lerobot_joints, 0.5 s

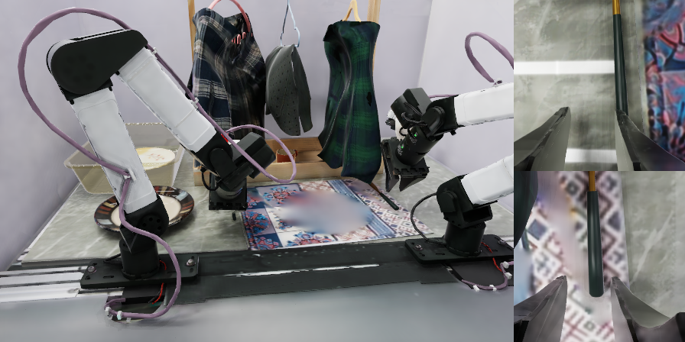R joints 18 45 22 -28 12 15, 207 -265 69, 66 0 -75, -1 -100 0, 32. L joints -64 77 23 -8 -50 -47, 197 150 34, 82 6 -57, 1 -100 -9, 31. Camera -544 151 439, 91 -9 -39, -10 -99 0
{"right_j1.pos": 17.7, "right_j2.pos": 44.9, "right_j3.pos": 22.4, "right_j4.pos": -28.4, "right_j5.pos": 11.9, "right_j6.pos": 15.1, "right_grip.pos": 37, "left_j1.pos": -64.0, "left_j2.pos": 76.6, "left_j3.pos": 22.7, "left_j4.pos": -7.7, "left_j5.pos": -50.0, "left_j6.pos": -47.4, "left_grip.pos": 36}

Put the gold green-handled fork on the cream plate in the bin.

{"right_j1.pos": 17.7, "right_j2.pos": 44.9, "right_j3.pos": 22.4, "right_j4.pos": -28.4, "right_j5.pos": 11.9, "right_j6.pos": 15.1, "right_grip.pos": 37, "left_j1.pos": -63.5, "left_j2.pos": 77.4, "left_j3.pos": 22.8, "left_j4.pos": 0.9, "left_j5.pos": -53.5, "left_j6.pos": -45.5, "left_grip.pos": 37}
